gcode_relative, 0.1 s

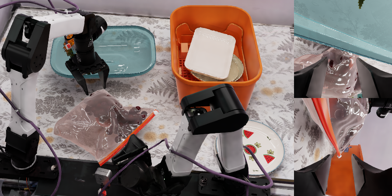R 66 -3 89, 79 59 -18, 14 12 98, 41. L 289 153 69, -5 -3 -100, 60 -80 -1, 54. Camera -694 -139 1145, 66 8 -74, 12 -99 0

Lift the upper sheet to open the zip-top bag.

T1 G91 G1 X1.0 Y7.5 Z-2.5 A-0.5 B0.4 C0.1 S34.5
T2 G91 G1 X0.0 Y0.0 Z0.0 A0.0 B0.0 C0.0 S52.6
